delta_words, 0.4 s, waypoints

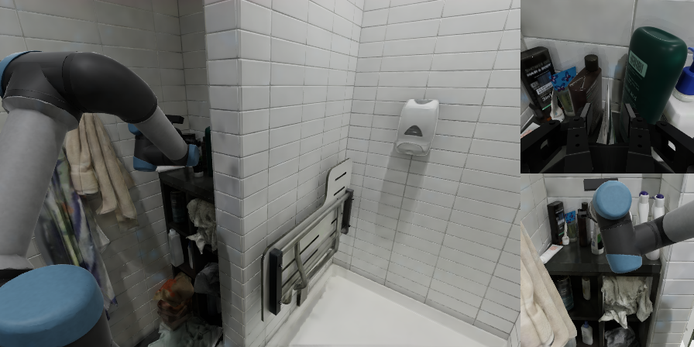R -299 257 1103, 41 43 81, 89 0 -45, 36. Camera 536, 0 34 94, 100 0 0

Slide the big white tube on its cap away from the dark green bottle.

R right 6 down 7 away 9 cw 1 close 36
